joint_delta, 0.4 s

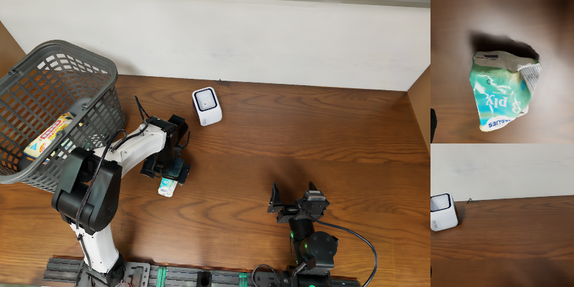R joints 0 1 1 -4 -6 5, 241 -229 185, 99 11 -7, 10 -99 -8, 98. L joints -21 111 76 -65 2 -10, 285 138 54, -17 5 -98, -17 -98 -2, 95. Camera 1 -30 847, 48 2 -88, 7 -100 1

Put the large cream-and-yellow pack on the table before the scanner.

L534411638379469511501
